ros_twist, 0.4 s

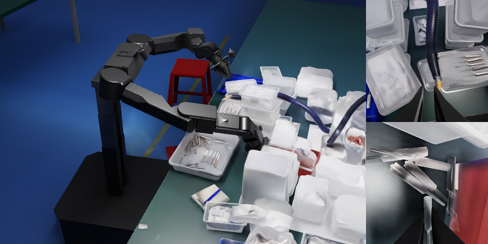R 807 -183 15, 43 19 -88, 90 -15 41, 9. L 598 164 226, 64 -19 -75, -28 -96 0, 15. Base. Camera 734 -1751 1248, -16 81 -56, 98 19 0

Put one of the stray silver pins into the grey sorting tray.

right_twist: {linear: {x: -0.001, y: 0.005, z: 0.019}, angular: {x: -0.01, y: -0.01, z: -0.01}}
right_gripper: {position: 0.000}
left_twist: {linear: {x: 0.000, y: 0.000, z: 0.000}, angular: {x: 0.00, y: 0.00, z: 0.00}}
left_gripper: {position: 0.015}
cmd_vel: {linear: {x: 0.000, y: 0.000}, angular: {z: 0.002}}
